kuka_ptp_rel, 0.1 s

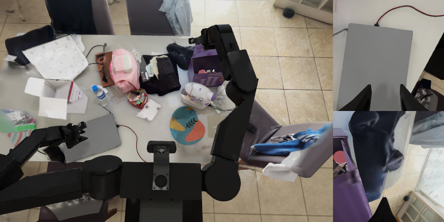R joints -95 17 90 -31 -13 66 14, 698 -215 292, 46 6 -88, 87 14 47, 0. L joints 33 -112 -64 119 60 -39 -19, 195 396 211, 21 -38 -90, -87 -49 1, 34. Camera 2 -17 1172, 32 0 -95, 2 -100 0

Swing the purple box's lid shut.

R: PTP_REL {A1 0.03, A2 0.36, A3 -0.34, A4 -0.68, A5 -0.48, A6 0.32, A7 0.99}
L: GRIP(34.1)
